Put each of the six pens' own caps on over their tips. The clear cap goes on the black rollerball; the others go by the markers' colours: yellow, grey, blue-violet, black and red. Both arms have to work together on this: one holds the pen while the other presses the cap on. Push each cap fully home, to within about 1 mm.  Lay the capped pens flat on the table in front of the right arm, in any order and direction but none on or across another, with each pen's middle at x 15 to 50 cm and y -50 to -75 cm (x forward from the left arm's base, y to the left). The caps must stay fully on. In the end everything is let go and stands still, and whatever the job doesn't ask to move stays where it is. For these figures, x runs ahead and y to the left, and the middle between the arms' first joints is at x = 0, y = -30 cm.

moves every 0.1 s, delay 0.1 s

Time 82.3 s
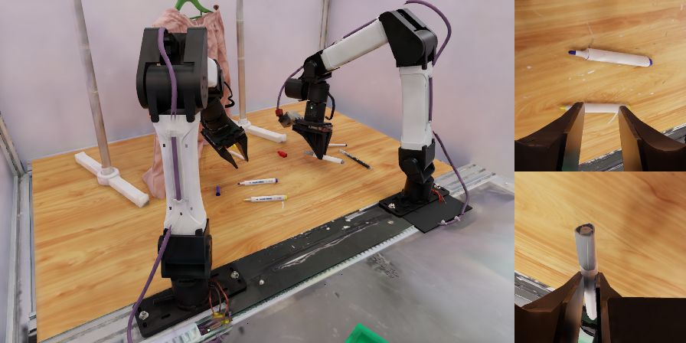C532 R542623469488596476558527577012 L484615449525592530582464544030

R541504528518509490490 L468515484484521519500
R538508525517508491490 L469514484484520518500
R533510522516507491490 L471513484485518517500
R527510520515506492490 L474511484487516515500
R517510516512504494490 L478511485488513513500
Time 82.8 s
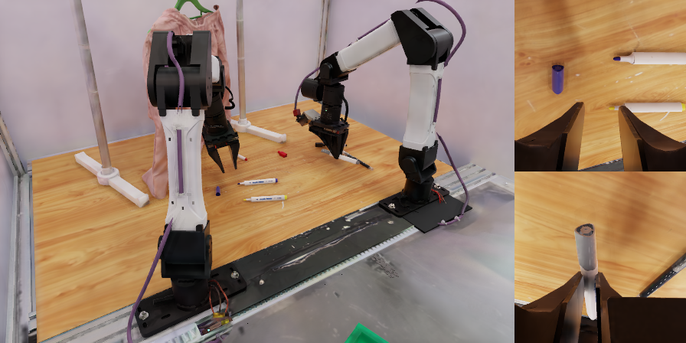C532 R555627476496599490567510573012 L476619448513598513595484526030

R511510513510503496490 L482510487490510511500
R507509510508502498490 L484510490491507509500
R506509507507502498490 L486509490492506508500
R506508506506502498490 L488508491493505507500
R505509505505502497490 L489507492494505506500
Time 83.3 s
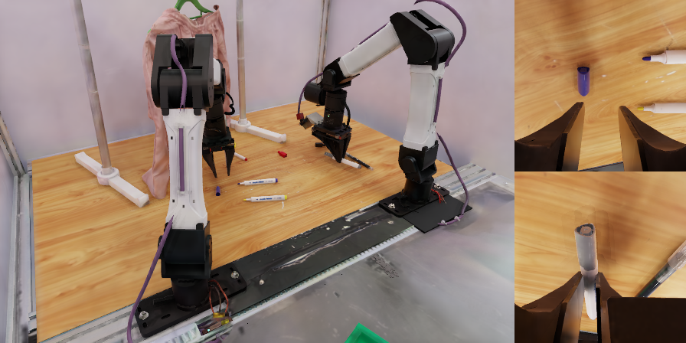C532 R557631478497600496568505573012 L472622446506600506598493516030

R505509505505502497490 L490507493494504506500
R506509505505502497490 L491507493494504506500
R507508503504502496490 L492506493494503505500
R507505502503502496490 L493504493495502505500
R506503502503502496490 L494503494495501504500
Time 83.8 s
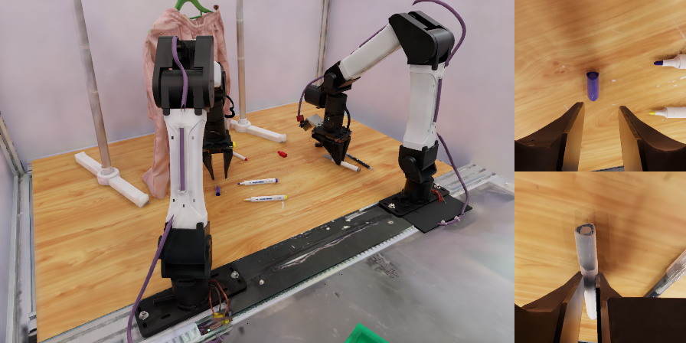C532 R557633479496600498569504572012 L471624446503600504599497512030

R506503502502502497490 L495502494496501504500
R506503502502501496490 L495502494496501503500
R507503501502501496490 L496502493496500503500
R506502501502501497490 L498502495497500502500
R505501500 L499501497
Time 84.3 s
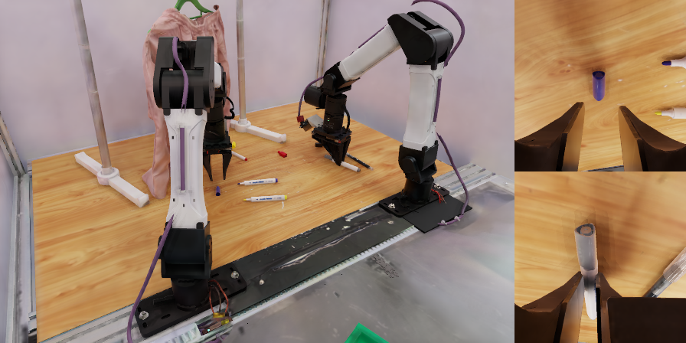C532 R558634479498600499569502572012 L470625445501600501599499511030

R502500501
hold
hold
hold
R501500501501500499514 L500505501
R501500501501500499512 L500511500
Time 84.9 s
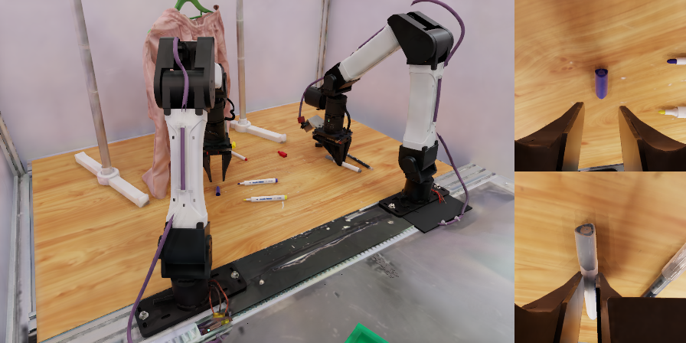C532 R558634479499600500570501571012 L469625444499600500599501511030

R501500500501500500511 L500516500
L500521498
R500494500 L500523497
R500488500 L500523497
R499478499 L500519498
